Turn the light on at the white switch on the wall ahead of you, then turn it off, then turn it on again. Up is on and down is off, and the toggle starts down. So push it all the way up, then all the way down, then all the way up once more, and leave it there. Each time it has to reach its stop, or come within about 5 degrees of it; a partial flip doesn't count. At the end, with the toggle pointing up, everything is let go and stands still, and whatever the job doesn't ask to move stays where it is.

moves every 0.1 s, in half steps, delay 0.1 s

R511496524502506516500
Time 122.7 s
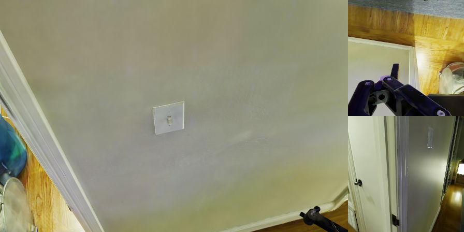C555 R454708277501600505408503462083e510632168

R523492549501514531500
R531490570503520544500
R538488579504522551500
R540488584506522552500
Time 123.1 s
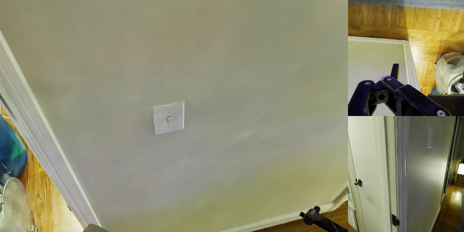C555 R458706285485599507405488470083e511631169

R538490582507524551500
R535490582509524552500
R534490584510526551500
R535490585512526549500
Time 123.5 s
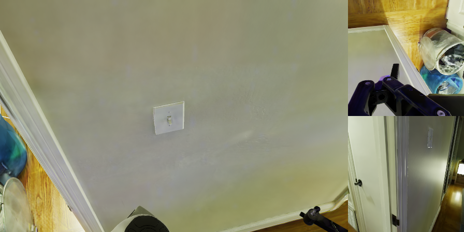C555 R463704297461591514409464481083e514631171

R538488585511526546500
R538488585511528546500
R537488587514528546500
R534488587514530546500
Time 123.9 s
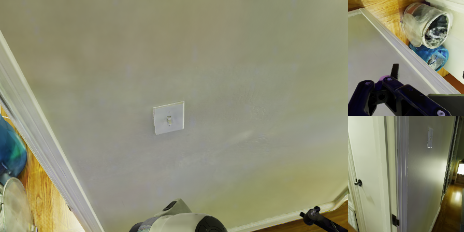C555 R470702309444578527418444492083e517629175

R531490587516530545500
R531490587516530542500
R533490588516532542500
R535490588515532539500
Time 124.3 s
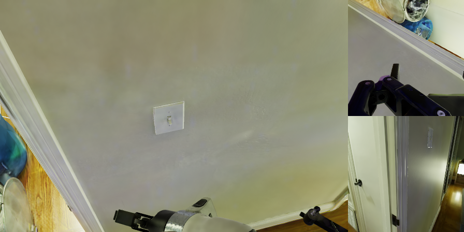C555 R475700321433561543432426499083e522628180

R537488589515534539500
R538486591517534538500
R540482595517536538500
R541482596517538535500
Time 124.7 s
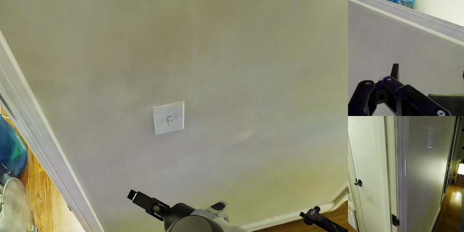C555 R481699333431542560450413503083e528628187

R543484598515538533500
R544484599514540532500
R547486602515542531500
R549486603514542529500
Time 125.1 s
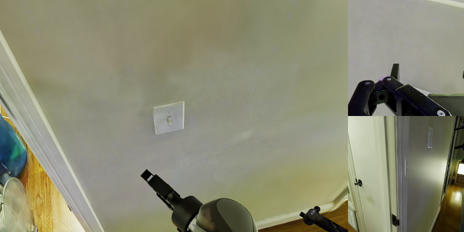C555 R487696345439524576469405505083e530627196

R546484603514542529500
R534488578512528519500
R531490575509528517500
R531490570509526517500
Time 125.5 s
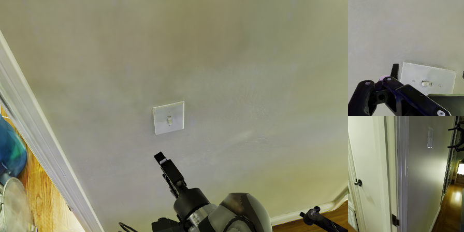C555 R492695355451513586483401505083e526624204

R529488568510526518500
R522492553509520511500
R521494547507518510500
R518492542506516508500
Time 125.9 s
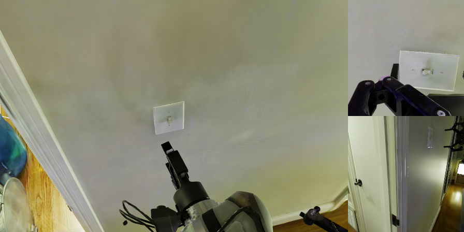C555 R495694362460506592492400504083e521623209

R517490540506514508500
R517490538507514507500
R514490535507512507500
R515492533506512505500
